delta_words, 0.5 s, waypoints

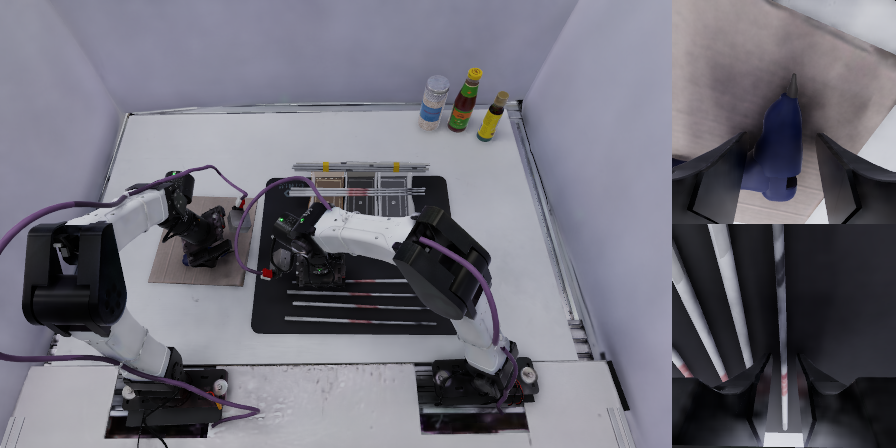R -11 838 315, 1 100 -1, 1 1 100, 19. L -309 837 383, 33 94 7, 32 -4 -95, 53. Camera 857, -2 88 48, 100 2 0

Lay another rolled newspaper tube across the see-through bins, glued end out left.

R right 1 down 3 tipaway 0 open 1 L right 2 down 1 away 4 tipaway 1 ccw 1 open 1
